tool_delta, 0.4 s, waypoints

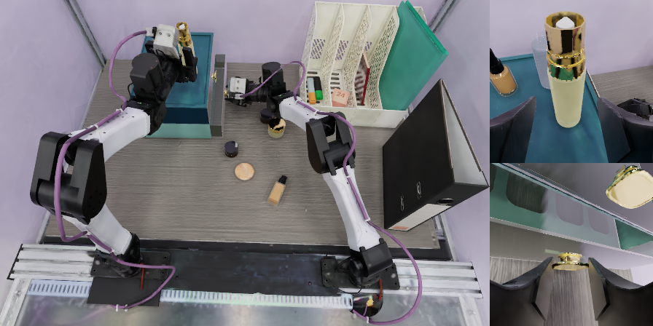R -47 784 706, -94 23 26, 7 -59 80, 40. L -165 580 655, 24 0 97, 97 0 -24, 66. Camera 834, 1 88 48, 100 -1 0

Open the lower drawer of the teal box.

R491503471502499500460 L501499485499499500501
